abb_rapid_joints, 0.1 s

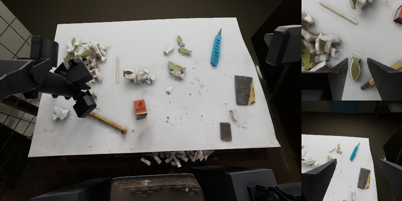R joints 2 69 74 -44 0 0, 350 -299 296, 78 2 -63, 3 -100 1, 86. L joints -8 110 70 -36 21 51, 381 197 38, 18 -39 -90, -88 -48 3, 38. Camera 138 21 559, 35 -6 -94, -11 -99 2
T_ROB_R: MoveAbsJ [1.5,68.9,73.8,-43.7,-0.1,-0.3], vmax, fine, tool0;
T_ROB_R: g_MoveTo 86.0;
T_ROB_L: MoveAbsJ [-7.7,109.5,70.3,-36.3,21.1,50.8], vmax, fine, tool0;
T_ROB_L: g_MoveTo 37.7;

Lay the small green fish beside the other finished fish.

T_ROB_L: MoveAbsJ [-7.5,109.9,69.9,-36.0,20.0,50.8], vmax, fine, tool0;
T_ROB_L: g_MoveTo 38.4;
